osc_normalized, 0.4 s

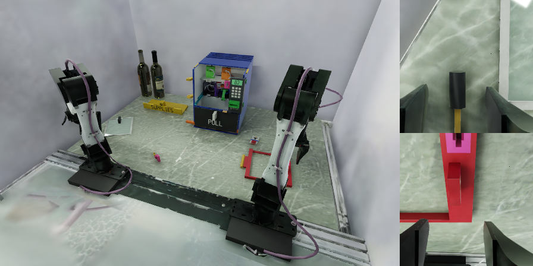R 255 -372 70, -2 -1 -100, 7 -100 1, 41. L 182 520 24, 61 39 -68, 52 -85 -2, 44. Camera -447 -266 627, 77 29 -58, 35 -94 0

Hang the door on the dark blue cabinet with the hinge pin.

[0.000, 0.000, 0.000, 0.000, 0.000, 0.000, 0.05, 0.000, 0.000, 0.000, -0.004, 0.004, -0.003, -0.03]
